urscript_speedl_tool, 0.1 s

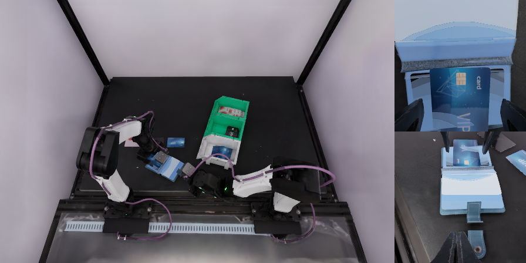R -63 893 304, -70 58 43, 53 0 85, 0. L -210 936 415, 21 96 -17, -53 -4 -85, 66. Camera 965, -1 86 51, 100 2 0

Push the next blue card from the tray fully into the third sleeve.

speedl(in_tool([0.000, 0.000, 0.000, 0.00, 0.00, 0.00]), a=5) # right
rq_move(255) # right
speedl(in_tool([-0.021, 0.002, -0.017, 0.05, -0.12, 0.00]), a=5) # left
rq_move(60) # left
